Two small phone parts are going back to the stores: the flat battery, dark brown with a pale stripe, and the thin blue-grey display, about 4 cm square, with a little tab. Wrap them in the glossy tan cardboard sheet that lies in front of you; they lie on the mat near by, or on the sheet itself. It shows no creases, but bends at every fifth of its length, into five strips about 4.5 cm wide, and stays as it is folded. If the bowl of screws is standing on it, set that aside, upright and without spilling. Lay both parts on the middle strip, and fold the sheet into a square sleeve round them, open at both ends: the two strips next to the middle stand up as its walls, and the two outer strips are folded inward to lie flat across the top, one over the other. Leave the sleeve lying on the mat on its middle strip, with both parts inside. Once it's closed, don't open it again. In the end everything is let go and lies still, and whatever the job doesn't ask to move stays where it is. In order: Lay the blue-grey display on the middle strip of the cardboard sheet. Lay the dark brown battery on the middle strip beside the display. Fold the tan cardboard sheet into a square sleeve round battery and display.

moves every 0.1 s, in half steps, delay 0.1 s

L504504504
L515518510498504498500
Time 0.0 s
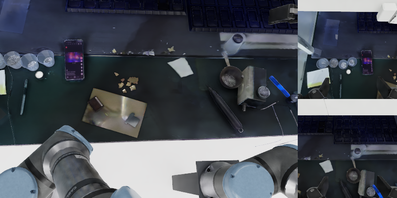C570 R595613345498587549600499505088 L411616337498589546600498506088

L532540521494508497500
L554568534489514493500
L581596543485520492500
L612624550481526490500
L644650551477530490500
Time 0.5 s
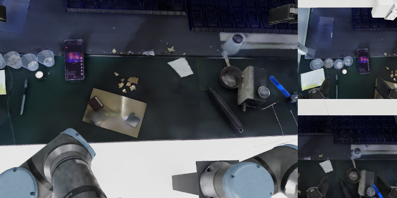C570 R595613345498587549600499505088 L417623340503590543600496501088

L676674543473534493500
L644640529477528496500
L665654514476530499500
L686666494474532501500
L652634489478526502500
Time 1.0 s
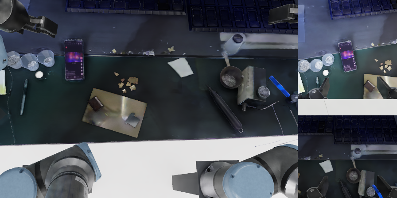C570 R595613345498587549600499505088 L440645346512594530599492486088

L675654467476530505500
L691666441475532507500
L653634447481526506500
L666650421479530508500
L670658395479532512500
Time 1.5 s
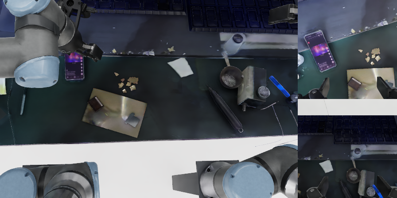C570 R595613345498587549600499505088 L466668341514598517596491472088

L633626411485526512500
L636634387485528514500
L629634371486530516500
L625638354486530518500
L612634345488530517500
